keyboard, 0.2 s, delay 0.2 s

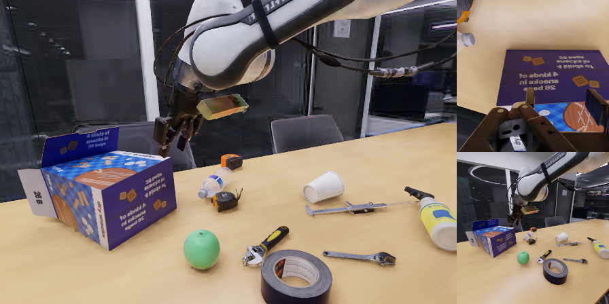R -137 178 619, -36 90 23, -52 1 -85, 61. Camera 408, -1 29 96, 100 2 0

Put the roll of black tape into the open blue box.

> a21 f3 w12 q1 x1
